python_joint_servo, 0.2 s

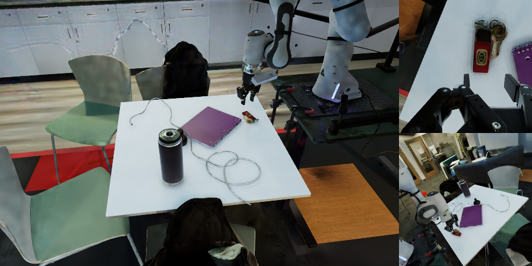R joints -13 23 0 -156 -6 180 56, 366 -79 82, -1 0 -100, 91 43 0, 53. Camera 813 1122 860, -13 -78 -61, -99 17 0
arm.servo_j([-0.233, 0.397, -0.003, -2.729, -0.097, 3.141, 0.983])
arm.gripper.move(0.053)

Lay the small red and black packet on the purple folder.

arm.servo_j([-0.226, 0.395, -0.013, -2.723, -0.103, 3.142, 0.991])
arm.gripper.move(0.052)
